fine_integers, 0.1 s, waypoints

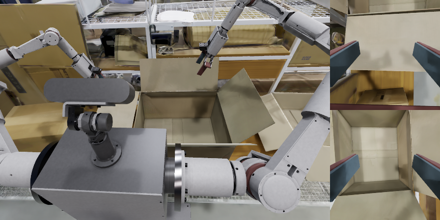R 566 -260 554, 10 38 -92, 99 -1 11, 78. L 560 222 442, 10 -38 -92, -100 -1 -10, 77. Base. Head 0 47. Camera -146 -157 981, 71 6 -70, 6 -100 -3
56554,-25980,55385,-20369,-20564,-5216,7803,56022,22247,44168,20414,-20554,5044,7735,0,0,0,1,8189

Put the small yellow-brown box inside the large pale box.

56569,-25981,55376,-20538,-20482,-5241,7820,55938,22176,44234,20357,-20476,5008,7820,172,1478,73,2,8080
